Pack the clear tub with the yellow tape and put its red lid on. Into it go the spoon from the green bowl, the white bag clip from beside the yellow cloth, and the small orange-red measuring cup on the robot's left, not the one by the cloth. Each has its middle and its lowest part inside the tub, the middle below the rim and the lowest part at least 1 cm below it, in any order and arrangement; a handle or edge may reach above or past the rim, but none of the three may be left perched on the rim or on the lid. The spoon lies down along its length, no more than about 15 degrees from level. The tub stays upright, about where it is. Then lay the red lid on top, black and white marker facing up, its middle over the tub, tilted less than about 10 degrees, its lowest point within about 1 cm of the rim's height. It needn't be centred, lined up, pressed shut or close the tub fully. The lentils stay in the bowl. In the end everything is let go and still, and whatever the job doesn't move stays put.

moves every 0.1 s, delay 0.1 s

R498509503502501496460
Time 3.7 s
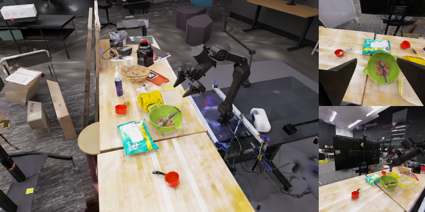C540 R521643443430564468459500591087

R497518506505501492460
R495530511508502487475
R493537513509503484500
R491548517511503478508
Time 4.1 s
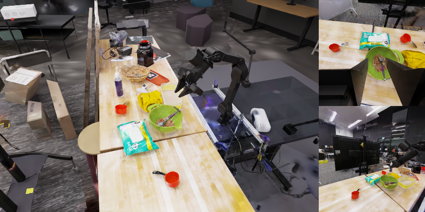C540 R520654447441577476462499592048

R491555519513503473500
R491558520513503471500
R492559519511503472500
R493554514509502476500
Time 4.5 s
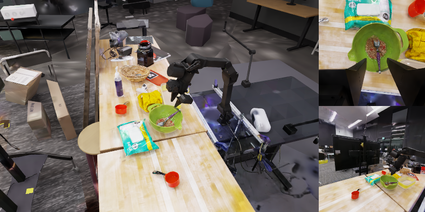C540 R517676455474596492465498594044

R493548509507501480500
R496537504504500488500
R498530502502500493500
R500521500
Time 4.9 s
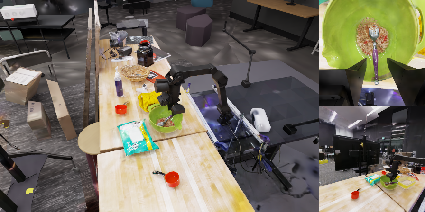C540 R515692457493600498466499594044

R500516500
R500513500
R500509500500500499500
R500505500
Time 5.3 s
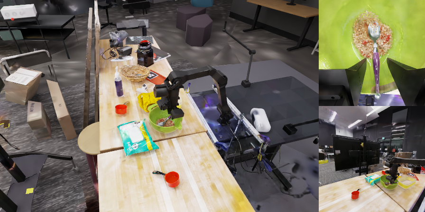C540 R515697457495600499465499594044

hold
hold
hold
R500500500500500500460
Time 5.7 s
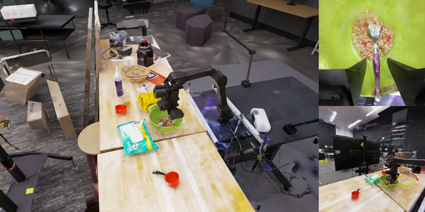C540 R515698457495600499465500594044

R500500499500500500460
R499500500500500500470
R500500500500500500487
R500501500500500500488
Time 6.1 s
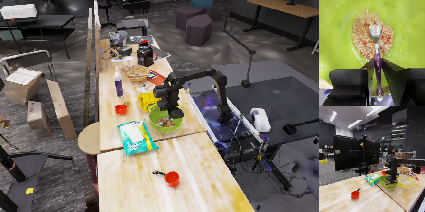C540 R515698457495600499465500594013

R500500500500500500488
hold
hold
R500494500
R500488500500500502490
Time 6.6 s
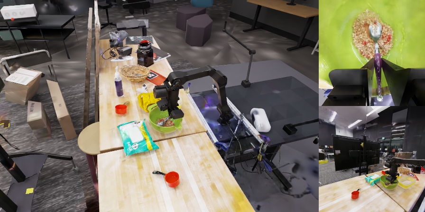C540 R515697457495600499465500594013

R499479500499500505490
R500474500498500506490
R501465507498506509490
R501460515498513511490
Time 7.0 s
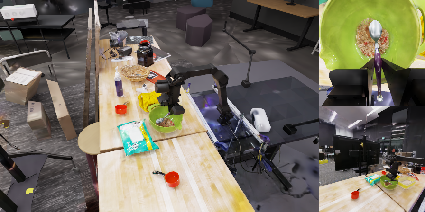C540 R515688457488599497466499594013

R502466526499523509490
R502477533501529506490
R503487537501532504490
R503490538501532504490
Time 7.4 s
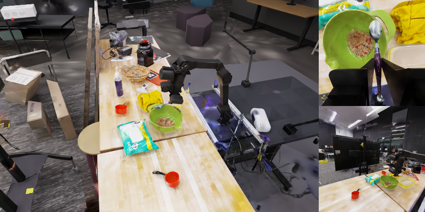C540 R516677469477597505503496600013

R503494537501533504490
R504496538502533504490
R503500537501532504490
R503502538501532504490
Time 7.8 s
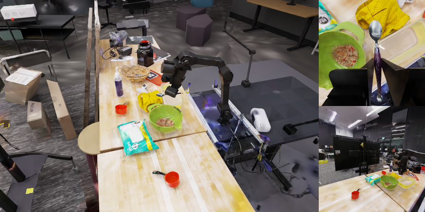C540 R517675484478596518546494588013

R503506538502533504490
R504509537502532503490
R503512535503531503490
R503515534503531503490
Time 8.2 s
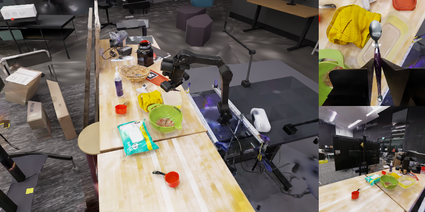C540 R519679499484594531580494560013

R502514527503525503490
R502511522502520504490
R501508515502513503490
R501506512502510503490
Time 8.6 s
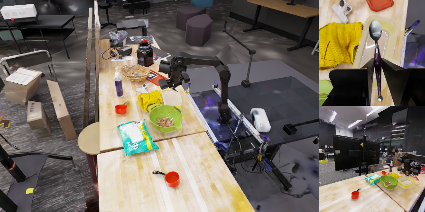C540 R519683508491592539594496533013

R501503506501505502490
R500502502
hold
hold
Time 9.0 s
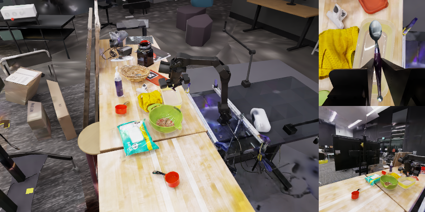C540 R520684510491591540596497529013

hold
R500506499
R499513498499500499490
R499525498
R499532498498500500490
R499535498
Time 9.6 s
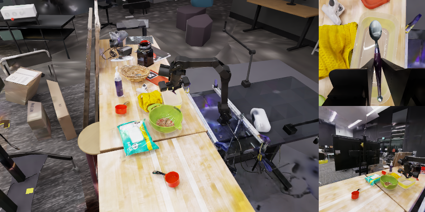C540 R520691509492592539595496530013

R499533500
R499526500
R500520500
R500513500
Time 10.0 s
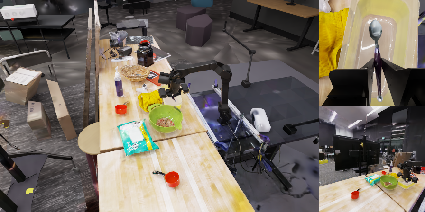C540 R520704509491592538595497530013

R500511500
R500506500
R500502501
hold
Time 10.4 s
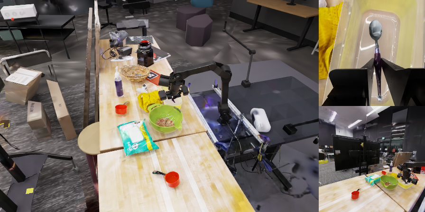C540 R520706509491592538595497530013

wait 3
R500500500500500499520
R500500500500499499520
R500493499500500500519
R500486500
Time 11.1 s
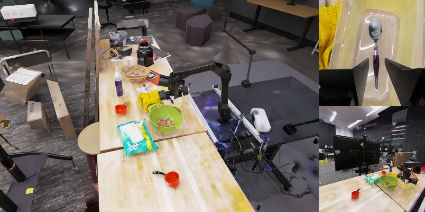C540 R520706509492592538595496530033

R500474499
R501466500
R491455506500496501500
R481449512499493502500
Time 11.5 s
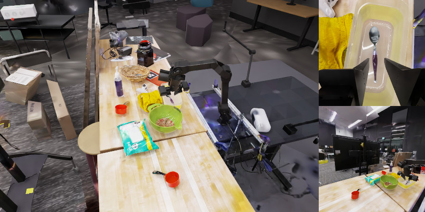C540 R518693509491592538595497530032

R462464523498484504500
R448483530498478505500
R440496535501474506500
R439499534503473507500
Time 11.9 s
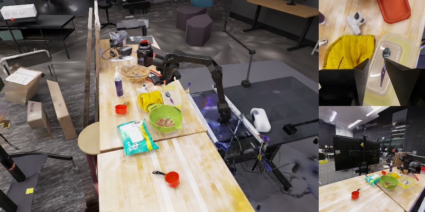C540 R500684521475592530584505554032

R449501530505476507500
R457503524505479507500
R469503517505484505500
R477503512504488504500
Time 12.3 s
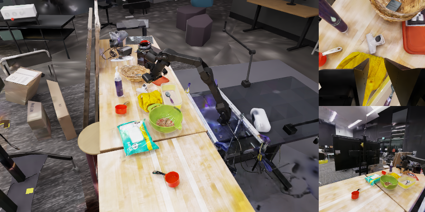C540 R483686530460588525566508575032

R489502506502494502500
R496500502
hold
hold
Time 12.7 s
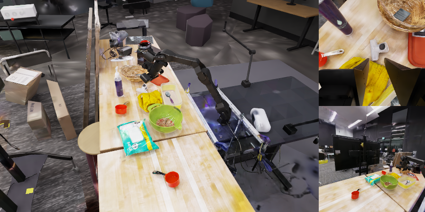C540 R479687533455586523559509580032

hold
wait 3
R497509501500500499507
R494518502499500497507
R491530503498501495500
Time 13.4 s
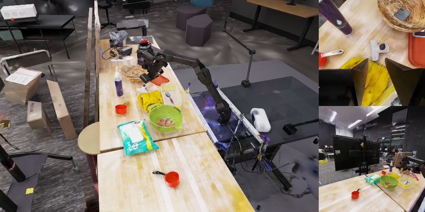C540 R478690533457587523559508580040

R488537503498501495500
R490536503499501496500
R493531503499500497500
R496523502
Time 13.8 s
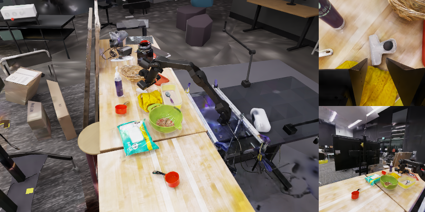C540 R475704534463590522560506580039

R497518500
R498513501
R500510502
R500505500
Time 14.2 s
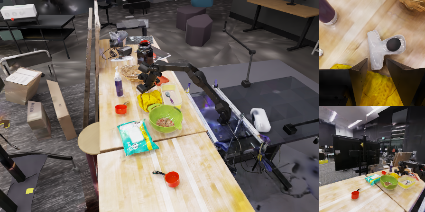C540 R474710534463590522561506579039

R501503500
hold
hold
hold
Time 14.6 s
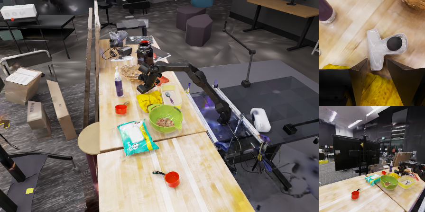C540 R474710535463590522561506579039

hold
hold
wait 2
R500500501500500499461
R499500501500500499461
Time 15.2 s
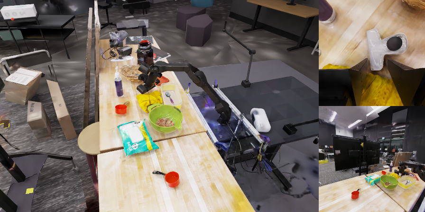C540 R474710534463591522561506579027

R499500501500500500474
R499499500500500500475
R500500500500500500475
R500500499500500500475
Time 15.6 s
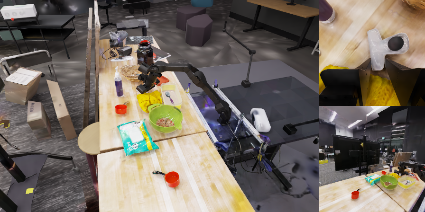C540 R474710535464591521561505579025

hold
hold
hold
hold
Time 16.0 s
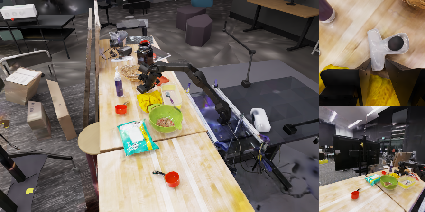C540 R474710534464591521561505579025

hold
hold
hold
hold
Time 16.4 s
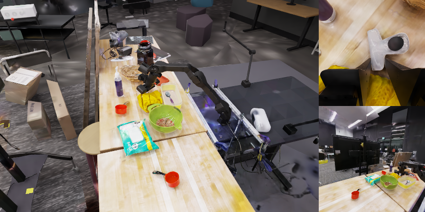C540 R474710534464591521560505579025

hold
hold
hold
hold
R501494500
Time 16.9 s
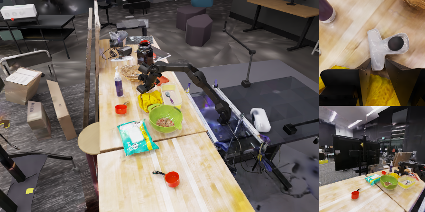C540 R474710534464591521560505579025

R502488500
R504479499501500502490
R505474498501500503490
R514464494500504502490
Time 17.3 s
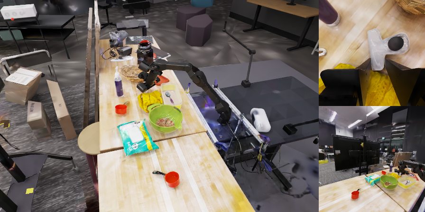C540 R475703534462590522560506580025

R523457491498509502490
R540463487496519500490
R551474482494527498490
R558487480494530497490
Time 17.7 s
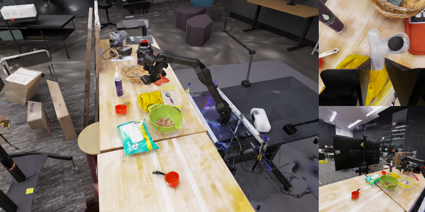C540 R489689529468591527577508563025

R559494480495530497490
R549499484498524498490
R539504487499519499490
R528505491500513500490
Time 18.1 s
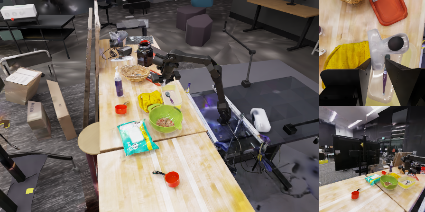C540 R508687522482592533594507533025

R521505493500509500490
R511502496500505500490
R504500499
hold
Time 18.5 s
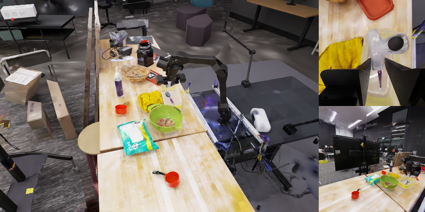C540 R514688520484592535597507525025

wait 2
R500506500499500500490
R500512500
R499520499498500500490
R500525499
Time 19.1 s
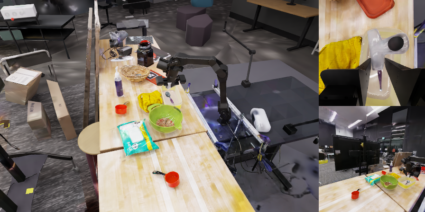C540 R514692520484593534597507524025

R500527499
R499525500
R500519501
R500515500
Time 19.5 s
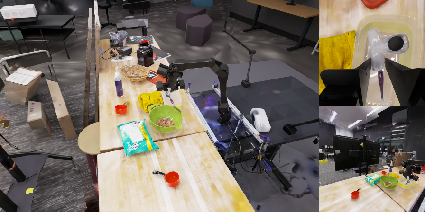C540 R514702520485593533597507524025

R500510500
R499508499
R499503500
R500502500
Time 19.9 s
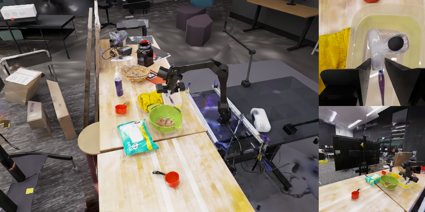C540 R514705520484593534597508524025

hold
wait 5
R500499500500500500514
R500499500500500500511
R500492500500500500510
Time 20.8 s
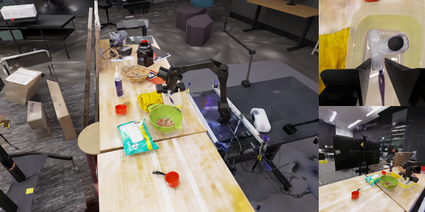C540 R514705520484593534597508524039

R501487500
R501477501
R500469500
R501460488499495501500
